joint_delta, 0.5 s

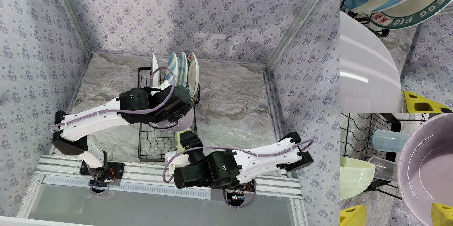R joints 107 66 65 -69 61 -25, 79 -61 266, 79 41 -45, 38 24 89, 55. L joints -76 90 108 -62 -26 -99, 176 -58 358, 59 -50 -63, 31 -57 76, 7. Camera -195 -22 947, 49 3 -87, 9 -100 1

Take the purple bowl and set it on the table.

R390475410743449308499 L500500496500500502493
